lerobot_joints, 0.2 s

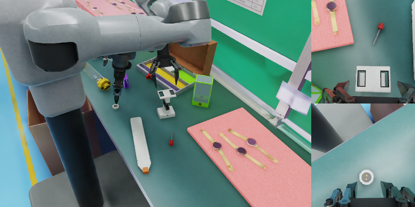R joints 25 79 -88 108 19 -32 -52, 231 81 50, -15 9 -99, 50 87 0, 42. L joints -47 -74 101 -95 -66 24 33, 402 -59 153, -9 -37 -93, -97 26 -1, 86. Camera -64 -776 793, 38 65 -66, 87 -50 0
{"right_j1.pos": 24.9, "right_j2.pos": 78.9, "right_j3.pos": -88.1, "right_j4.pos": 108.0, "right_j5.pos": 19.1, "right_j6.pos": -32.3, "right_j7.pos": -51.9, "right_grip.pos": 48, "left_j1.pos": -47.1, "left_j2.pos": -74.0, "left_j3.pos": 100.5, "left_j4.pos": -95.3, "left_j5.pos": -66.0, "left_j6.pos": 24.0, "left_j7.pos": 32.6, "left_grip.pos": 96}

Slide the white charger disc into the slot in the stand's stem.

{"right_j1.pos": 22.7, "right_j2.pos": 79.8, "right_j3.pos": -89.6, "right_j4.pos": 106.9, "right_j5.pos": 18.1, "right_j6.pos": -32.6, "right_j7.pos": -50.3, "right_grip.pos": 48, "left_j1.pos": -44.6, "left_j2.pos": -75.6, "left_j3.pos": 100.9, "left_j4.pos": -93.6, "left_j5.pos": -65.7, "left_j6.pos": 23.7, "left_j7.pos": 31.5, "left_grip.pos": 96}
